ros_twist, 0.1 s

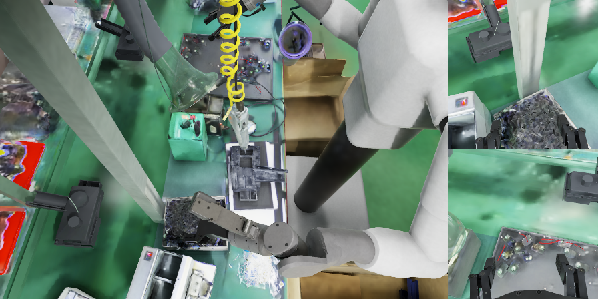R 468 -319 221, 79 22 -57, 27 -96 -1, 72. L 455 294 197, 78 -28 -56, -33 -95 1, 68. Camera 364 460 893, 3 -46 -89, -100 -7 0

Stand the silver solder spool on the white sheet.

right_twist: {linear: {x: 0.000, y: 0.000, z: 0.000}, angular: {x: 0.00, y: 0.00, z: 0.00}}
right_gripper: {position: 0.072}
left_twist: {linear: {x: -0.073, y: -0.107, z: -0.045}, angular: {x: -0.07, y: -0.19, z: -0.32}}
left_gripper: {position: 0.068}
